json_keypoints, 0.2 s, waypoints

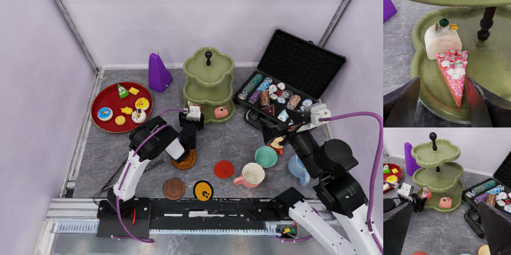R 200 -214 378, 93 37 4, 37 -93 -4, 87. L 427 42 39, 100 -6 -6, -7 -100 -4, 57. Camera -163 5 954, 49 4 -87, 2 -100 -3
{"right": {"points": [88.3, -258.3, 372.8, 179.6, -164.1, 380.2, 219.6, -263.3, 375.9]}, "left": {"points": [307.7, 49.2, 46.0, 424.7, 3.3, 37.3, 429.8, 80.1, 40.6]}}

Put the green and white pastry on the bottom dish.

{"right": {"points": [88.3, -258.3, 372.9, 179.6, -164.1, 380.5, 219.6, -263.3, 376.1]}, "left": {"points": [284.1, 44.4, 79.7, 401.2, -2.3, 80.1, 406.5, 74.3, 79.5]}}
